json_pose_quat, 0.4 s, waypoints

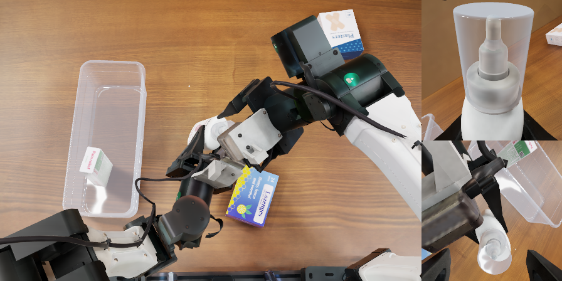R 239 -13 243, 0 62 -79, 71 55 43, 60. L 258 26 163, 96 -25 -10, -26 -85 -46, 35. Camera 6 38 904, 31 -2 -95, -2 -100 1
{"right": {"position": [0.239, -0.013, 0.243], "rotation": [0.127, -0.366, -0.871, -0.301], "gripper": 0.060}, "left": {"position": [0.258, 0.026, 0.163], "rotation": [0.076, -0.692, 0.262, -0.668], "gripper": 0.035}}

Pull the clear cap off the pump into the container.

{"right": {"position": [0.245, -0.004, 0.227], "rotation": [0.120, -0.379, -0.868, -0.298]}, "left": {"position": [0.258, 0.027, 0.163], "gripper": 0.029}}
